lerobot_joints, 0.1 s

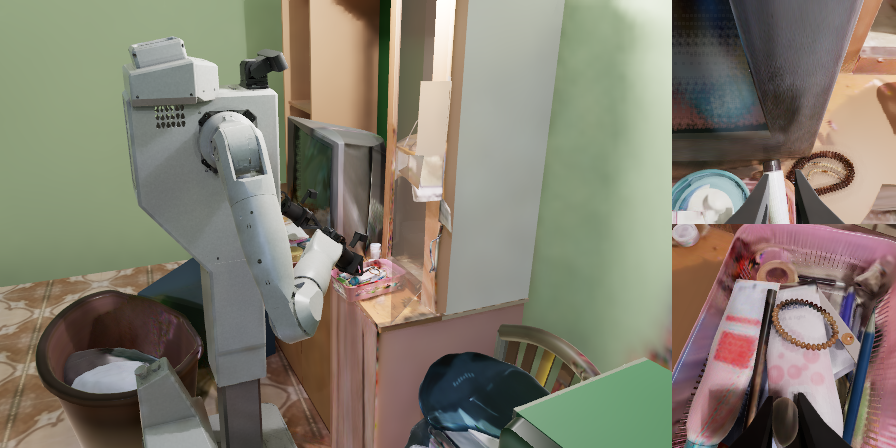R joints -5 -37 52 121 -59 -38 -48, 418 -10 71, 63 28 -72, 39 -92 -2, 15. L joints -36 45 -10 -138 51 26 -43, 368 256 151, 81 2 -58, 1 -100 -1, 15. Camera -298 -1634 888, 34 87 -34, 93 -36 0
{"right_j1.pos": -5.2, "right_j2.pos": -36.5, "right_j3.pos": 51.8, "right_j4.pos": 120.7, "right_j5.pos": -59.2, "right_j6.pos": -38.2, "right_j7.pos": -48.1, "right_grip.pos": 17, "left_j1.pos": -35.9, "left_j2.pos": 45.2, "left_j3.pos": -9.5, "left_j4.pos": -137.9, "left_j5.pos": 50.5, "left_j6.pos": 26.4, "left_j7.pos": -42.5, "left_grip.pos": 17}

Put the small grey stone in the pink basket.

{"right_j1.pos": -5.3, "right_j2.pos": -36.3, "right_j3.pos": 51.7, "right_j4.pos": 120.5, "right_j5.pos": -59.5, "right_j6.pos": -38.7, "right_j7.pos": -48.5, "right_grip.pos": 31, "left_j1.pos": -35.9, "left_j2.pos": 45.2, "left_j3.pos": -9.5, "left_j4.pos": -137.9, "left_j5.pos": 50.5, "left_j6.pos": 26.4, "left_j7.pos": -42.5, "left_grip.pos": 18}
